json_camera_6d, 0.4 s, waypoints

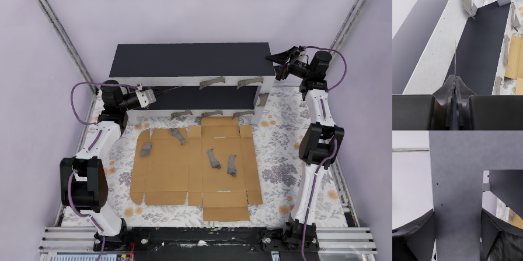R 285 -270 948, -81 -49 32, 2 52 85, 50. L -119 -145 884, 92 -33 22, 31 94 12, 2. Camera 977, -2 -52 -85
{"right": {"position": [0.285, -0.270, 0.948], "rotation": [0.585, -0.698, 0.413, 0.018, 0.520, 0.854], "gripper": 0.050}, "left": {"position": [-0.119, -0.145, 0.884], "rotation": [0.249, 0.042, -0.968, 0.315, 0.941, 0.122], "gripper": 0.002}}

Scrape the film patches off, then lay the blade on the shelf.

{"right": {"position": [0.285, -0.268, 0.951], "rotation": [0.574, -0.703, 0.420, 0.021, 0.526, 0.850], "gripper": 0.008}, "left": {"position": [-0.116, -0.149, 0.869], "rotation": [0.211, 0.007, -0.978, 0.334, 0.939, 0.079], "gripper": 0.000}}
